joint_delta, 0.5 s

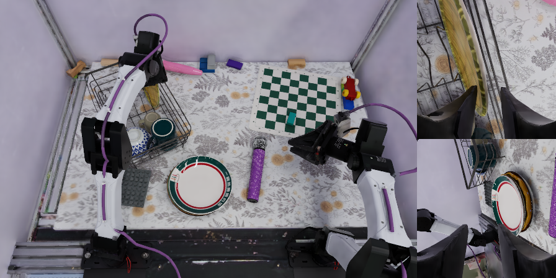R joints -15 61 43 -26 -59 45, 261 -210 220, 59 73 -35, -13 -35 -93, 36. L joints -11 128 123 -47 -7 -23, 550 207 158, 64 1 -77, 19 -97 15, 26. Camera -161 46 979, 50 -1 -87, -1 -100 1

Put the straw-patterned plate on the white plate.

R500500500500500500501 L503498497500508502474
